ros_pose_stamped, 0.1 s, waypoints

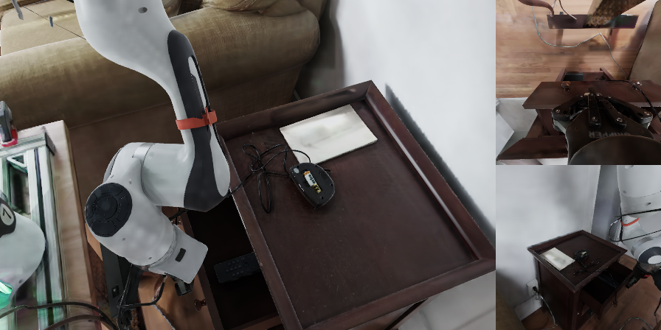R 285 -72 195, 20 2 -98, 2 100 3, 0. Camera 303 -386 1026, 18 52 -83, 95 -32 0
pose: {position: {x: 0.2855, y: -0.0723, z: 0.1951}, orientation: {x: 0.010, y: 0.995, z: 0.013, w: 0.100}}
gripper: {position: 0.0000}

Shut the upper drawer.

pose: {position: {x: 0.3452, y: -0.0775, z: 0.1858}, orientation: {x: -0.010, y: 0.985, z: 0.004, w: 0.173}}
gripper: {position: 0.0001}
